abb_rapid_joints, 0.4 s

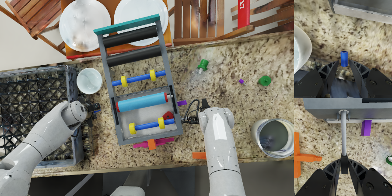R joints -127 63 85 -98 54 -9 44, 402 -348 92, 0 0 -100, 98 20 1, 16. L joints 138 77 -104 -99 -99 28 -28, 410 188 40, 0 1 -100, -93 -38 0, 40. Camera 476 -204 1101, 0 12 -99, 1 -99 -12
T_ROB_R: MoveAbsJ [-126.7,63.2,85.1,-97.9,54.1,-8.6,43.8], vmax, fine, tool0;
T_ROB_R: g_MoveTo 15.9;
T_ROB_L: MoveAbsJ [137.8,77.4,-104.3,-99.5,-99.5,27.6,-27.5], vmax, fine, tool0;
T_ROB_L: g_MoveTo 39.7;

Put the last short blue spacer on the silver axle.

T_ROB_R: g_MoveTo 0.0;
T_ROB_L: MoveAbsJ [141.6,77.2,-104.6,-98.7,-100.5,26.5,-24.2], vmax, fine, tool0;
T_ROB_L: g_MoveTo 39.2;
